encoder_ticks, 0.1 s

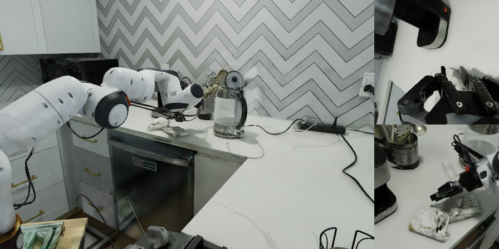R joints 39 62 12 -47 52 127 153, 740 -523 68, 82 24 -53, -33 -56 -76, 29. Camera -572 -381 435, 94 -17 -30, -17 -98 0
2495,2755,2188,1514,2637,3496,3790,29

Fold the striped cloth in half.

2471,2644,2179,1387,2635,3490,3770,41
